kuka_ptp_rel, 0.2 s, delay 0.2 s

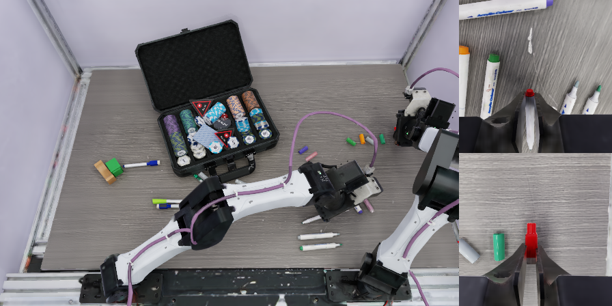R joints -27 110 62 2 -17 -19, 428 -475 33, 72 -3 -69, -2 -100 3, 11. L joints -71 144 128 -45 1 1, 185 -235 36, 13 -46 -88, -95 -31 2, 8. Camera -159 8 951, 50 2 -86, -1 -100 -3

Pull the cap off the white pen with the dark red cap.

R: PTP_REL {A1 0.00, A2 -0.08, A3 -0.03, A4 0.02, A5 0.00, A6 -0.01}
R: GRIP(0.0)
L: PTP_REL {A1 0.09, A2 -0.08, A3 -0.04, A4 0.06, A5 0.07, A6 0.07}
L: GRIP(0.0)
